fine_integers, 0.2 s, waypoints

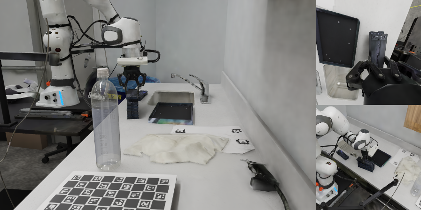R 384 -90 104, -2 0 -100, -99 -17 1, 54. Camera 635 -1264 387, -10 95 -28, 99 11 -1
38401,-9014,10389,23931,-20201,-182,5352

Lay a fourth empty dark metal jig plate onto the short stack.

38762,-9850,9503,24124,-20088,30,1392
